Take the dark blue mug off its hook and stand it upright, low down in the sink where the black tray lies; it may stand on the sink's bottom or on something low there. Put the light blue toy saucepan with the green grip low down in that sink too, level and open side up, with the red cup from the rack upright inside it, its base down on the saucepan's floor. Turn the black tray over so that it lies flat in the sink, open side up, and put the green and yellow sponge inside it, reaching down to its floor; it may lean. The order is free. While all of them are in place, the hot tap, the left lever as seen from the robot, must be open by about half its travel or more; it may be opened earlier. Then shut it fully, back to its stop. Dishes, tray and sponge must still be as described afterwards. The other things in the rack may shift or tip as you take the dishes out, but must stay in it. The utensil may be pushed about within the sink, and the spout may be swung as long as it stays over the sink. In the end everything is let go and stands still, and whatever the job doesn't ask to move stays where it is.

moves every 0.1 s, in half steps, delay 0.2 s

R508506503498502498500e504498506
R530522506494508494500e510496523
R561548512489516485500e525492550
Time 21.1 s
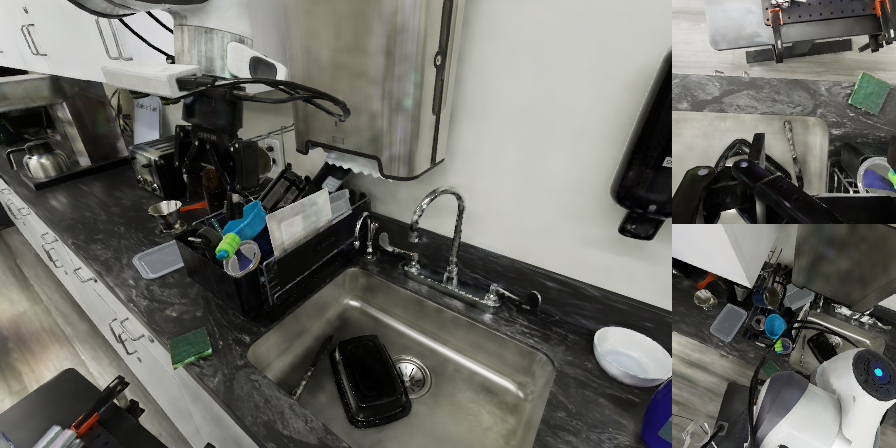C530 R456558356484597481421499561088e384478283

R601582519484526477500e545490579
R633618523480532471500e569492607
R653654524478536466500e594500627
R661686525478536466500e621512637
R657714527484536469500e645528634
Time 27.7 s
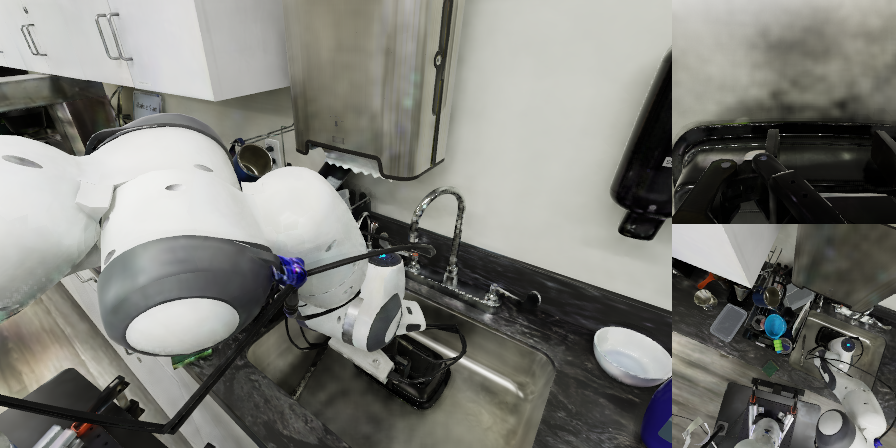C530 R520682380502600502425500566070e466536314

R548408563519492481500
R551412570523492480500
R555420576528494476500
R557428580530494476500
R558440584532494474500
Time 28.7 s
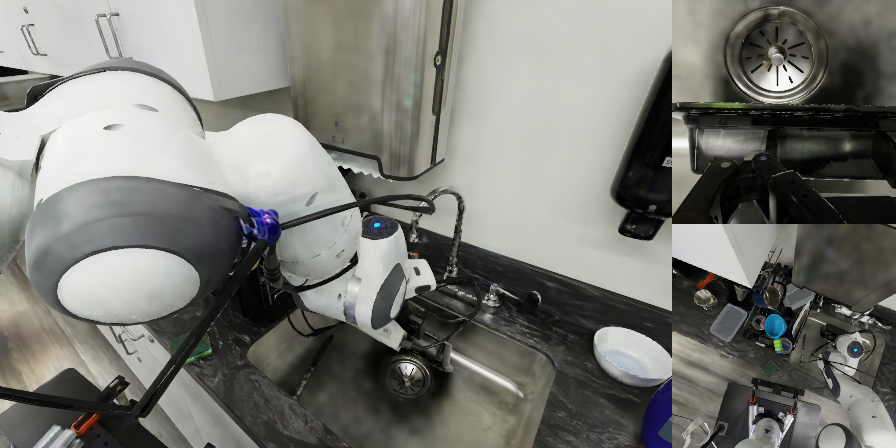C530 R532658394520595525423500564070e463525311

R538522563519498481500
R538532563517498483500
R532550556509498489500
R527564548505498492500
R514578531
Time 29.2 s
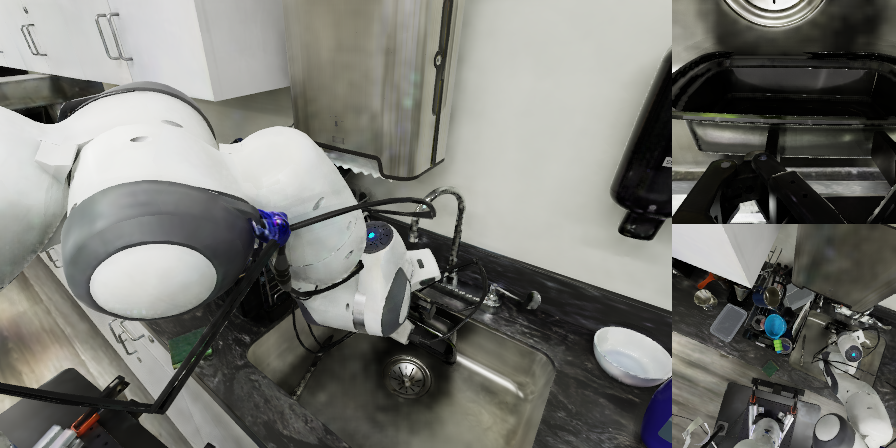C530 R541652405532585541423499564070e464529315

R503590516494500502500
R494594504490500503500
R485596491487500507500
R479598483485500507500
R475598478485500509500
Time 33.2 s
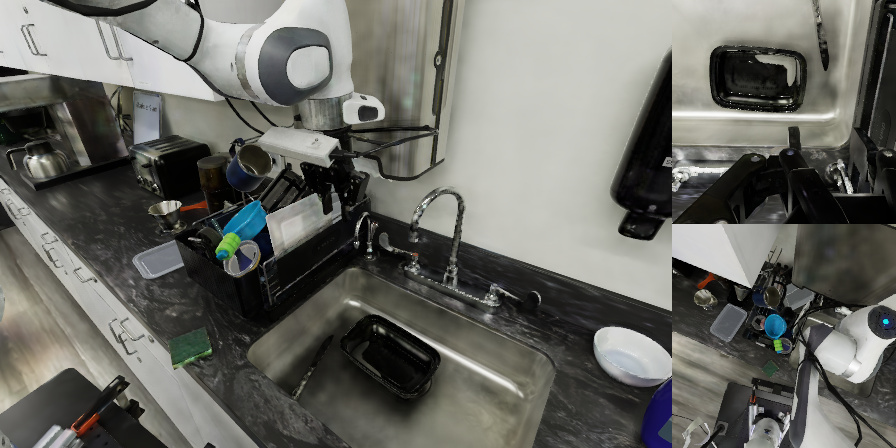C530 R498581394505600506422500563042e415482306

R502500504
R502500504
R502500504
R502500504
R502500504
R502500504
R502500504
R502500504
R502500504
R500500506e504502500
R491500513502494502500e504502502
R480500523505488508500e506502504
R465500536509478513500e508504507
R453498547511470517500e507504511
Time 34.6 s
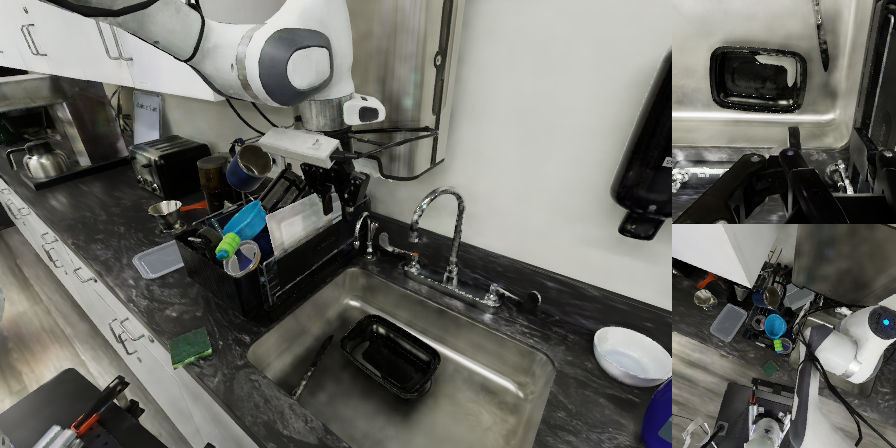C530 R498581394504600507422499562042e415482306

R440496556515464521500e509504513
R428492563516458525500e509506517
R417486569520452527500e509506519
R409480574524446528500e509506521
R404476580528442528500e510508523
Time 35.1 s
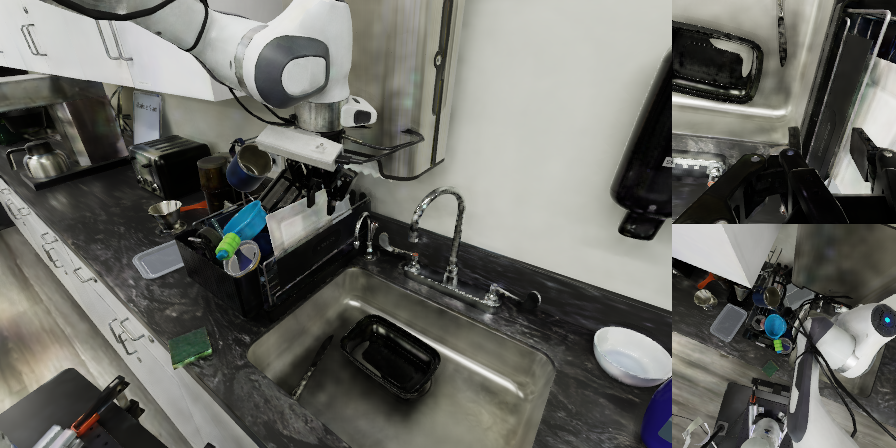C530 R489581404492598516412485544042e416482308

R400472583532440526500e510508525
R398466585538440525500e510508525
R398462585541442523500e510508525
R402458584543444521500e508508527
R406454580543446519500e508510527
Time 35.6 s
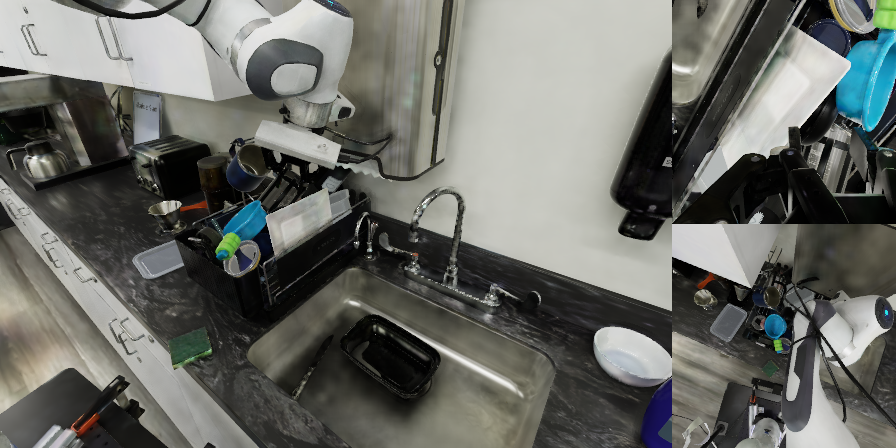C530 R471576420469590530406466505042e416483312

R413454574543450515500e508510527
R419456567541454513500e508510525
R430460557537460511500e506508522
R441464548533466510500e507508520
R453472537525474510500e509508517
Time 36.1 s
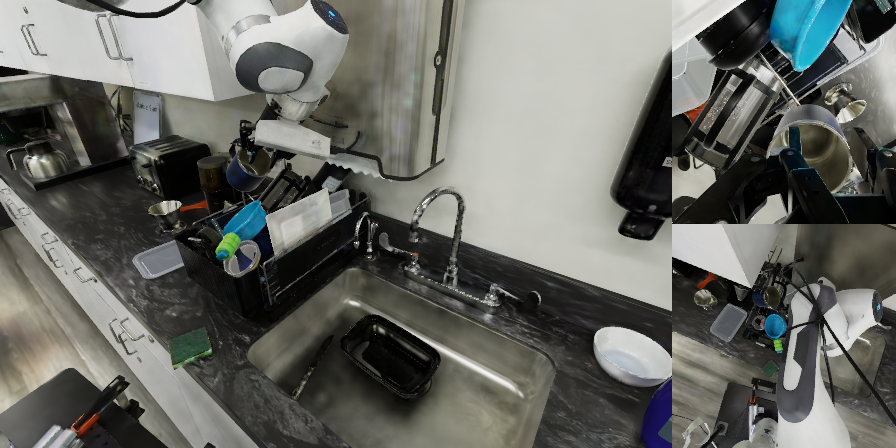C530 R454566435451576542413464465042e415484316

R466484524518482507500e509508513
R479496511508488507500e509506511
R486502503502492506500
R488504499500494506500
R490504499498494506500
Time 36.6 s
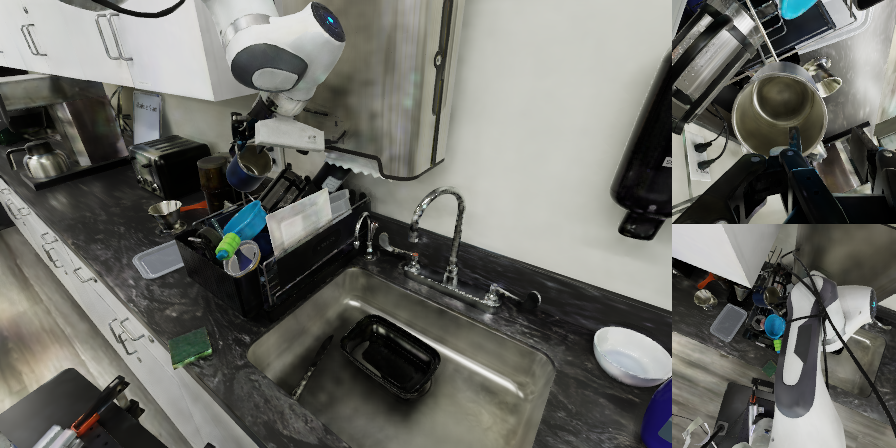C530 R448561441445569547419469450042e415484318

R490506499498496506500
R490506499498496506500
R492506499498496506500
R494504500
hold
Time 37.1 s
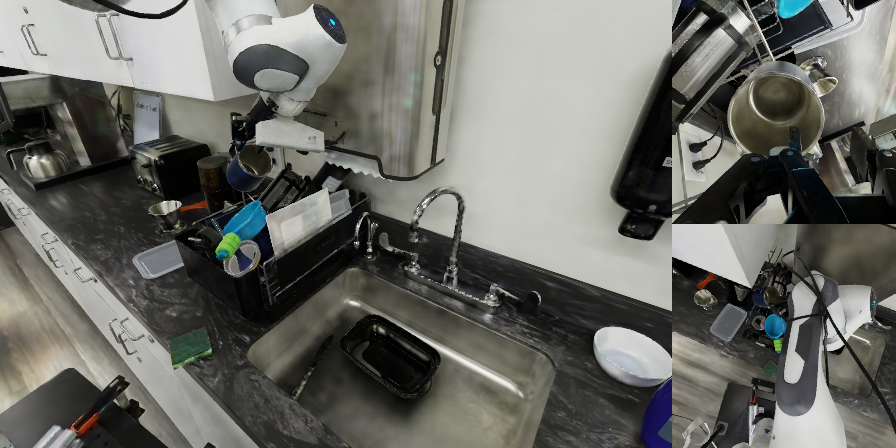C530 R447561441443568546420468449042e415484318

hold
hold
hold
hold
hold
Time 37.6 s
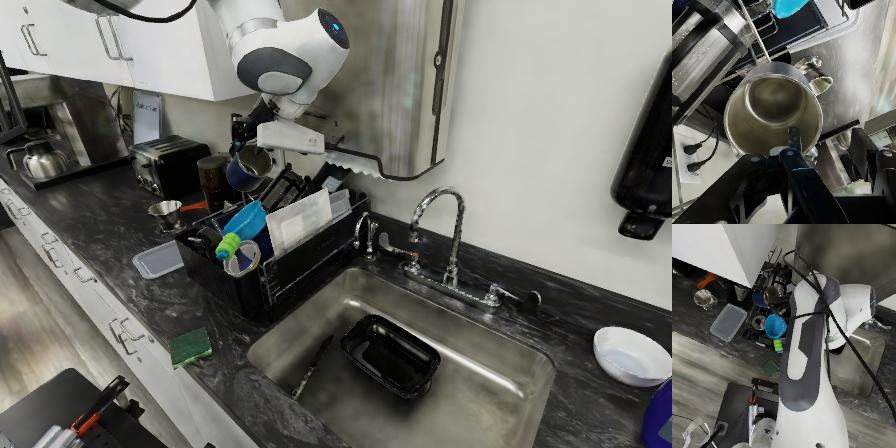C530 R447562441441567545422466448042e416485319

hold
R487514507
R477528516498502498500
R466540524
R462550529
R466552532500506496500
R470548530500506496500
R476540526502506498500
R480534525502506498500
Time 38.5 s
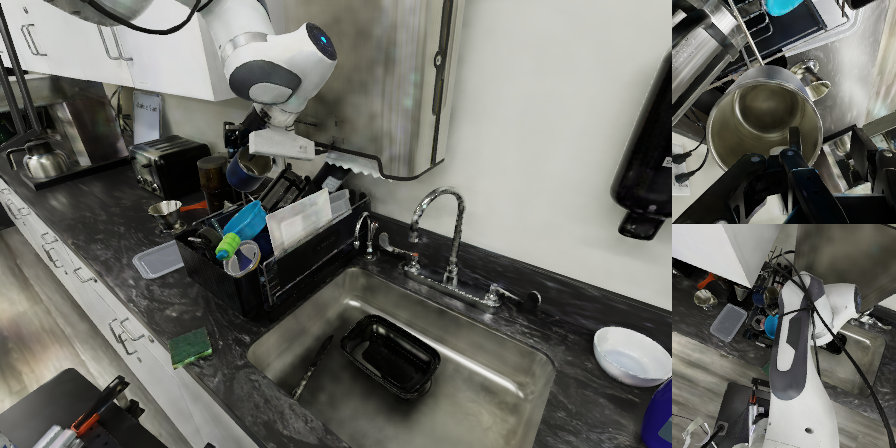C530 R441567445440568543423466447042e416486321

R487528521502506498500
R489524517502506498500
R493518514502506498460
R495514512502506496460
R499510510502506496461
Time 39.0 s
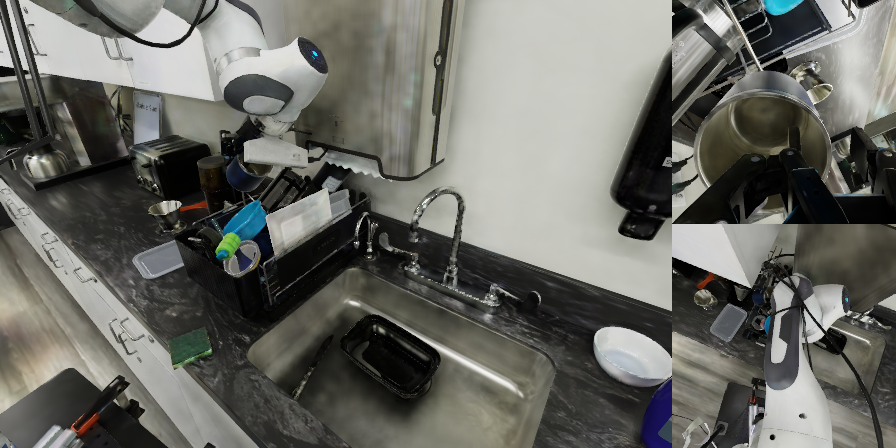C530 R437572448440567543423465447040e417487323

R499508508502506496471
R500508506502506498481
R500508506502506498491
R498510506502506498493
R498510506502504498493
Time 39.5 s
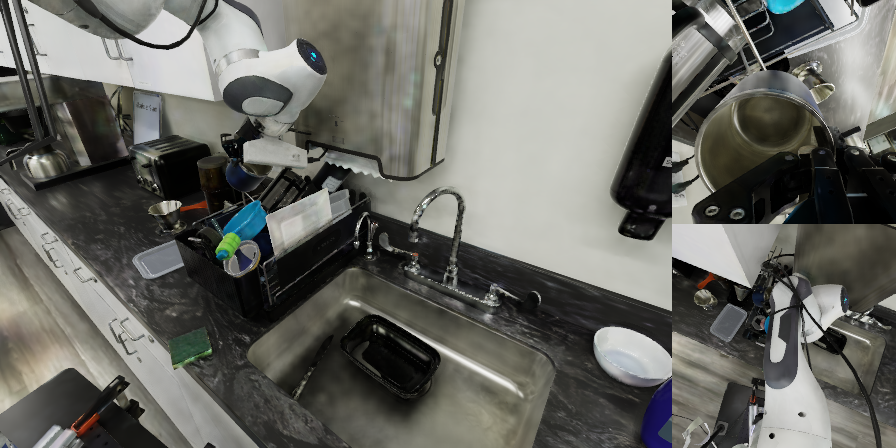C530 R437572448441568544422466447006e417487323

R498510506502504498493
R498510506
R498510506
R498510506
R498510506
R502498500
R508488497
R503480488
R497474480
R490470473
R484466465
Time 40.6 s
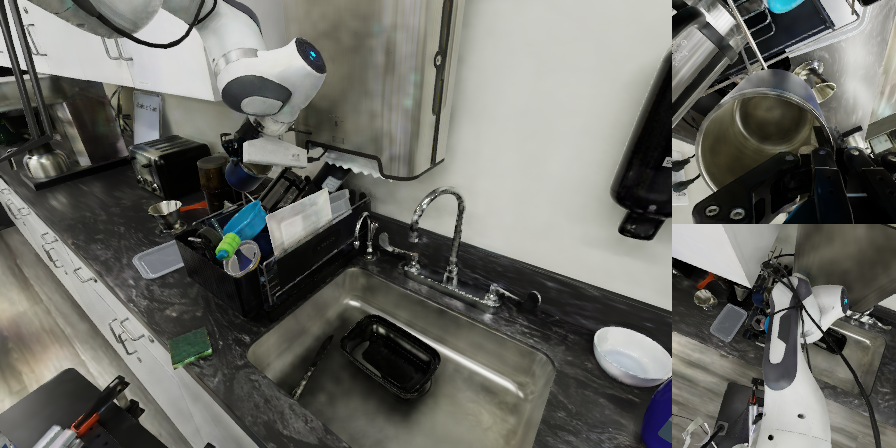C530 R437572448441568544422466448006e416486323

R481466459
R475468454
R476458442
R477446430
R488422415
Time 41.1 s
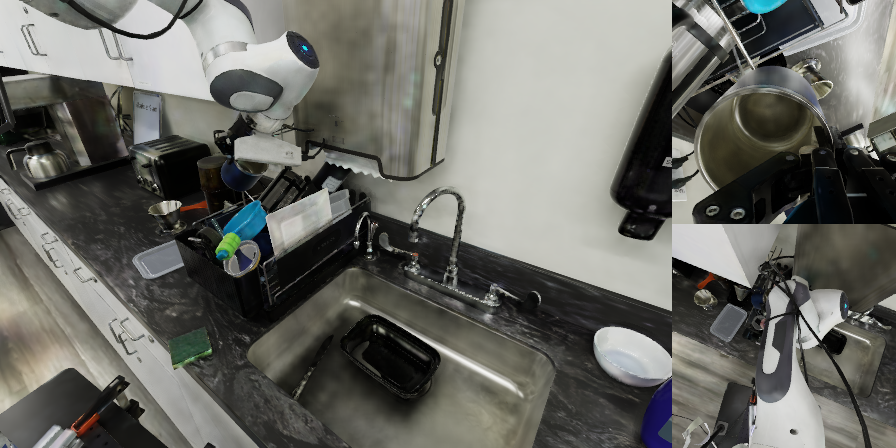C530 R435569445442568545421466449006e412484320

R497404404
R499420422
R498444444
R494470466
R492484477
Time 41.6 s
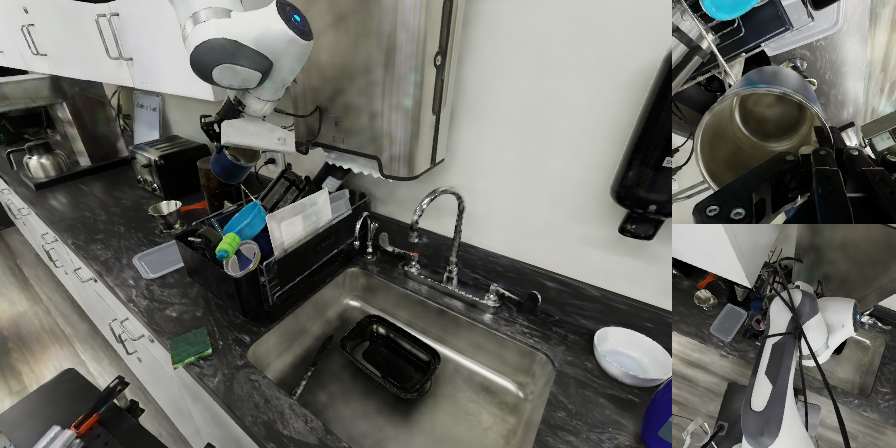C530 R434558434442568545420466449006e403480313

R495490484
R501492490
R502492496
R502494500
R502496502
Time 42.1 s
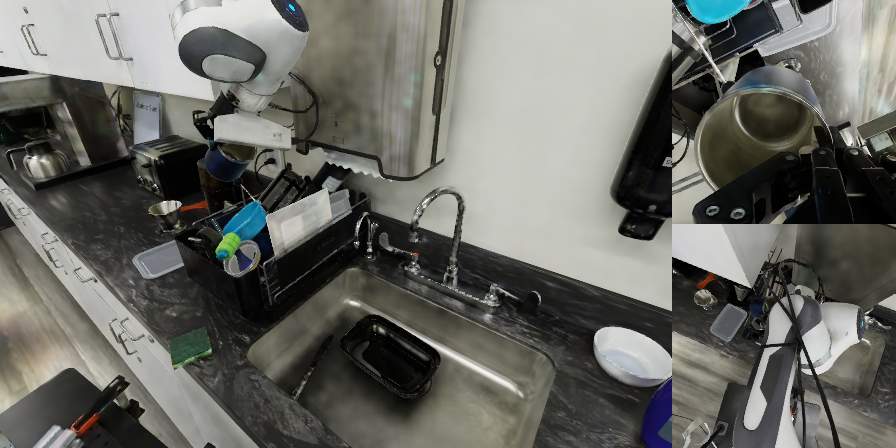C530 R433556431442568545421467449006e399479310

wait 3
R517500481494502496494
R531502458489506491494
R549506435485508487494
R556508418479512485494
R556510410477514482494
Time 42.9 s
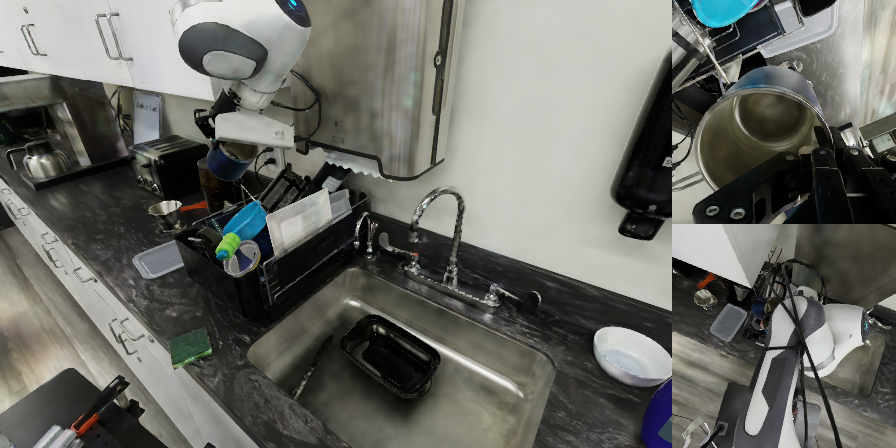C530 R436555428444569545420468450006e398479310

R539510430479512487494
R537510432479512487494
R539512428477512484494
R548514419475514484494
R539510432479512487494
